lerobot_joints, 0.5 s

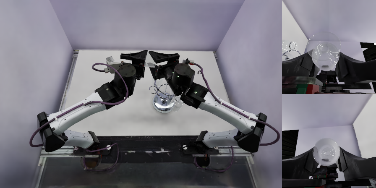R joints 53 70 68 0 32 92, 298 -10 421, 93 36 -4, -5 1 -100, 68. L joints -57 70 70 -4 -46 -93, 300 30 422, 98 -19 -5, 4 -2 100, 68. Camera -203 58 957, 51 -3 -86, -1 -100 3
{"right_j1.pos": 53.0, "right_j2.pos": 69.7, "right_j3.pos": 67.6, "right_j4.pos": 0.4, "right_j5.pos": 32.2, "right_j6.pos": 92.4, "right_grip.pos": 79, "left_j1.pos": -56.9, "left_j2.pos": 70.1, "left_j3.pos": 70.0, "left_j4.pos": -3.8, "left_j5.pos": -45.9, "left_j6.pos": -92.6, "left_grip.pos": 78}

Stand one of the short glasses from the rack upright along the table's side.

{"right_j1.pos": 53.1, "right_j2.pos": 69.5, "right_j3.pos": 67.2, "right_j4.pos": 0.5, "right_j5.pos": 32.3, "right_j6.pos": 92.4, "right_grip.pos": 63, "left_j1.pos": -56.9, "left_j2.pos": 70.0, "left_j3.pos": 69.9, "left_j4.pos": -3.6, "left_j5.pos": -45.9, "left_j6.pos": -92.6, "left_grip.pos": 100}
